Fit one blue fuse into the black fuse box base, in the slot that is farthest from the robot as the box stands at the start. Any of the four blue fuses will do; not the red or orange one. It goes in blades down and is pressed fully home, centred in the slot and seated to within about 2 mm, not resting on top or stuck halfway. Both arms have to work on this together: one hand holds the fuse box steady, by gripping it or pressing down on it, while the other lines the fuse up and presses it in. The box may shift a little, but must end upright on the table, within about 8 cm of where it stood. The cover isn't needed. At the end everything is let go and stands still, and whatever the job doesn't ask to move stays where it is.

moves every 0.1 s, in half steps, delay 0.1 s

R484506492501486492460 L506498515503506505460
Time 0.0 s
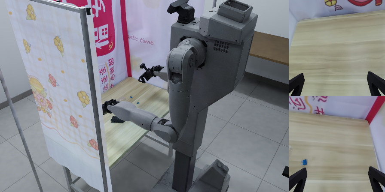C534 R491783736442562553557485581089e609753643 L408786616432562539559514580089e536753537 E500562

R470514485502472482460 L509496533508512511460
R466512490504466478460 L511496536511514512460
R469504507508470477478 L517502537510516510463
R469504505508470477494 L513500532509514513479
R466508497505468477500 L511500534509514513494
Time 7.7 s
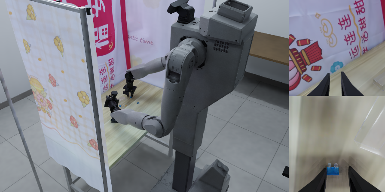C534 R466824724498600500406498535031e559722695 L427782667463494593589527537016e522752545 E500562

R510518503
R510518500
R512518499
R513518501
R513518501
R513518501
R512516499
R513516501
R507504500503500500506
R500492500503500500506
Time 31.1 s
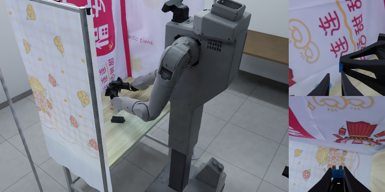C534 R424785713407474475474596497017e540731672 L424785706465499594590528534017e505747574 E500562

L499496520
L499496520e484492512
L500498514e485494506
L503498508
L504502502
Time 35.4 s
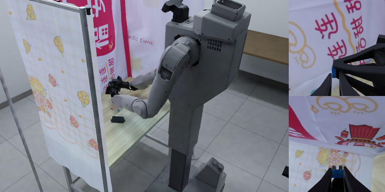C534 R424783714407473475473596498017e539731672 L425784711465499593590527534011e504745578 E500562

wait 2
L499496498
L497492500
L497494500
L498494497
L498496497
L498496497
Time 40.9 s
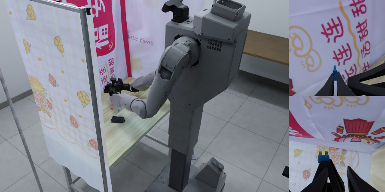C534 R425786712407474474474597496028e540731671 L422781711463497593589528536005e502745578 E500562

R506492508 L515516494
R517502507 L515510490
R523506508 L511510485
R526516506 L512512486
R523516505 L510512486
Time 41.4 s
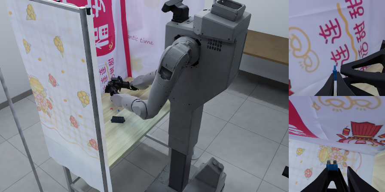C534 R425783713408472474472596498028e541732671 L424781711464497593590527535005e503746577 E500562

R521512505 L507510485
R517506507 L505510487e493504480
R517506507 L506510488e493502480
R513508505 L502508489
R510506503 L501504494
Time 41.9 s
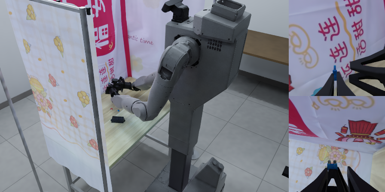C534 R429785714407473474472596497028e545735670 L425782708465498594590527534005e503746573 E500562

R504504502 L502506496
R504504502 L502508496
R504504502 L502508496
R504502502 L500506497
R502502503 L500504497
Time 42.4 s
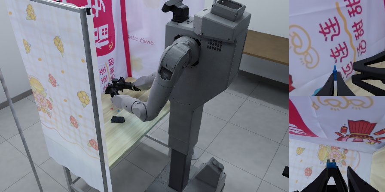C534 R429785714407473474473596497028e545735670 L425781708465498594590527535005e503747573 E500562

hold
hold
hold
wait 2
R508504484517498503500 L504504488489502498497
R516508467531496505500 L506510474479502495497
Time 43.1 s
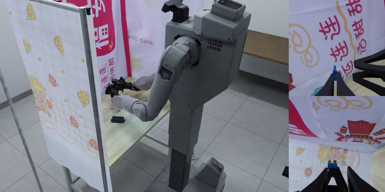C534 R430785714407473474472596499028e546736670 L425782707464500593590527534005e503747571 E500562

R523516459538496505472 L505510462477502495497
R526520457537496503472 L507516461474502494497
R526518457537494503486 L509514464474504494497
R526514460538494505500 L510508466477504495497
R523512464536494506500 L507508465477502495497
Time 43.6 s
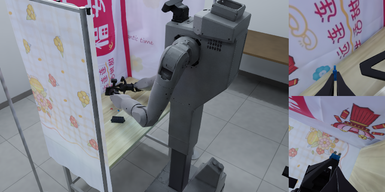C534 R434787705410479463468590528000e554741667 L426785699467523592592528527005e503749561 E500562

R522510462536494506500 L507510465474502494497
R523512459538494505500 L510512466474504494497
R523512459539496507500 L507508465477504495497
R526516460536496506500 L505508465475502496497
R526516460536494506500 L506510464475502496497
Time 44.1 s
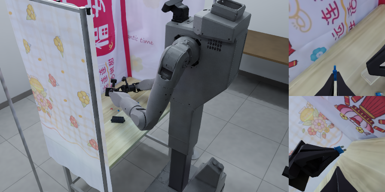C534 R439789696412488453461574554000e564745664 L428788690471545584595526519005e501748553 E500562

R523514459538494505500 L508508467475504496497
R522510462538494505500 L506510467474504494497
R524510461536494506500 L503508466475502496497
R524514461536494506500 L499502467476502497497
R524514458538496505500 L500500468475504496497
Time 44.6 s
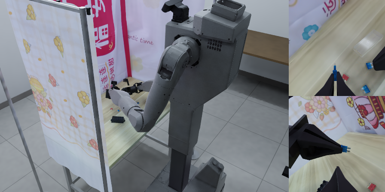C534 R444792686415500447455550574000e575749662 L431792681477566572597522511005e496747548 E500562

R524512458538496505500 L500504468475504496497
R524510458536494506500 L495502469476502497497
R524512461536494506500 L497502468475502496497
R524510461536494506500 L500502468475502496497
R524510458536494506500 L497502468476502497497
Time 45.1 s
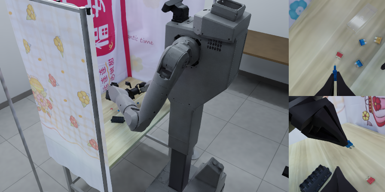C534 R449795676416515447450521584000e586751660 L434795672484582555598517503005e489744545 E500562

R524512458536492506500 L495502469476504497497
R526512460536492506500 L497502468475504496497
R524510461538494505500 L492500469475502496497e537520535
R524508461536494506500 L490500468476502497497e586540559
R524508458536494506500 L506512467474500494497e612550575
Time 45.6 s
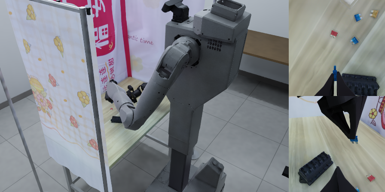C534 R454798667418528451446490584000e597751660 L432795663488592537599514497005e484742546 E500562

R524510458536494506500 L536526465468502486497e599540574
R523508457536494506500 L542530458464502484497e579528567
R523510459536494506500 L528524456464500487497e552516556
R518516456536494506500 L516520457466500490497e528506544
R514522454535492505500 L513518466470502492497
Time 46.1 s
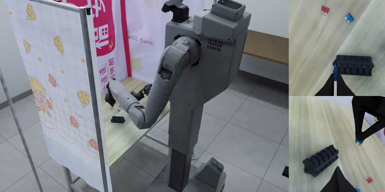C534 R459800657418539459444459572000e605751659 L436799655496599514600505493005e499748557 E500562

R498528462521494502500 L507520485484502494497
R484524477507498503500 L494516495493500500497e524504530
R479522488 L495518496e540508535
R476514487503500500500 L509518506499500498497
R478508486 L523518508498504494497
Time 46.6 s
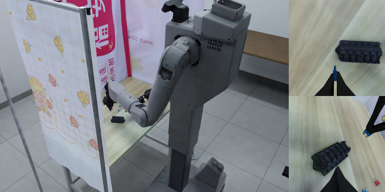C534 R459809651419544463443450565000e606751658 L434803649497600503600503494004e502748562 E500562

R482506486 L510514503e535506532
R485508489 L502510499e543506536
R489510488501498502500 L510510507499500498497
R488508486 L520512511
R486504488 L508510504e526502526
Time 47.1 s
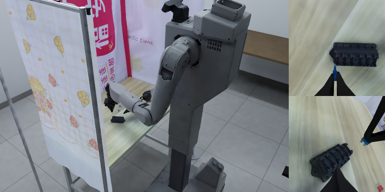C534 R456811649418544463443449564000e602752657 L436806649500600501600500493004e508749567 E500562

R489500491 L501504502e525502524
R493496493 L510504507
R494496495 L509502509
R495498493
R497498495
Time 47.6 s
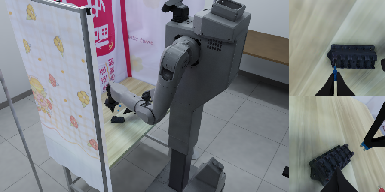C534 R455812649418544463443449564000e601752656 L437807649500600501600500492004e511749570 E500562

R498498497
hold
hold
R489506488503500500500 L497506490498502501497
R482512481 L496510481
R479512478 L497514478497504500497
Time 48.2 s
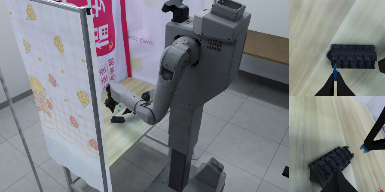C534 R454812647418544463443448563000e600752656 L437808649500600501600500491004e511749570 E500562

R492512489 L500516486e519502509
R504514499 L498514494e522500517
R510514503 L503512500
R512514504 L510510507
R512516504 L506512505
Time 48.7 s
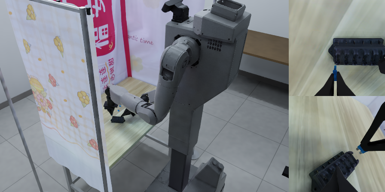C534 R452814644418543463443447564000e597752654 L435811645500600499600500490005e513749571 E500562

R512514504 L504508502
R512516504 L504508502
R514514502 L502508503e513500511
R512512504 L503506505e513500511
R510508503 L506502505
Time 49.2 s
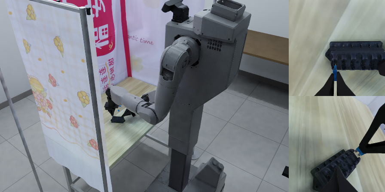C534 R452815645418543463444447563000e597752654 L436813646500600499599500489005e514749572 E500562

R510508503
R507508503
R507508503
R506506501
R504506502
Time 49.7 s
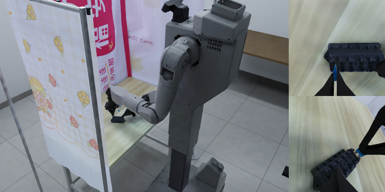C534 R453816645417542463444447563000e598752654 L437813646501600499599499489004e515749573 E500562

R504506502
R504506502
R503504500
R503504500
R503504500
R503504500
R503504500
R503504500
R503504500
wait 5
L497502500503498510497
L494502499504496519497
L503506498503496510497
L509510499
hold
hold
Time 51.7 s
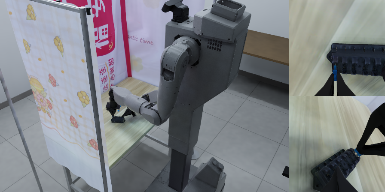C534 R453816645417542463444447564000e598752654 L436815646491600501599509491004e519750571 E500562

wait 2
L498504501
L498508501
L501508502
L501510502
L500510500
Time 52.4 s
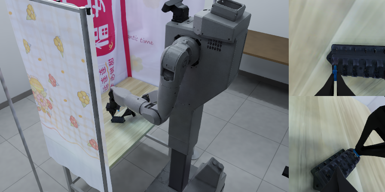C534 R453816645417542463444447564000e598752654 L436816646491600501599509491004e519750572 E500562

L502510499
L503512498
L500510497
L500512497
L501512494
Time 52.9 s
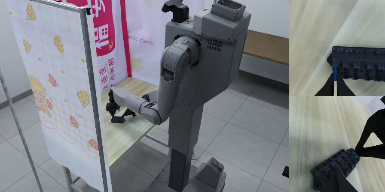C534 R453816645417542463444447564000e598752654 L436817647492600501599508492004e519750572 E500562

L501514494
L500514497
L502512496
L501512494
L501512494
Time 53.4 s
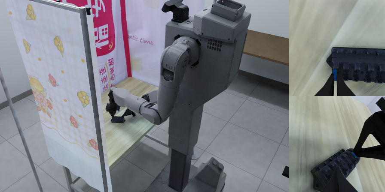C534 R453816645417542463444447564000e598752654 L436817646492600501599508492004e519750573 E500562

L502512496
L502510496
L501510494
L501510494
L501510494
L501510494
L501510494
L500508497
L500506497
L500506497498500501514
L500506497498500501511
L500506497500500500508
L502504499
hold
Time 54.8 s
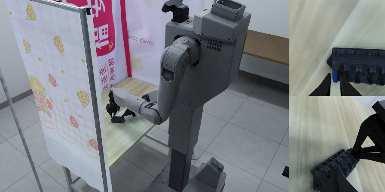C534 R453816645417542463444447564000e598752655 L436818646491600501599509492014e519750573 E500562

hold
L502488499
L500476500
R503478500 L502450499
R507454503 L497426500
R530422515 L492412499
R546394526499500508500 L490412497
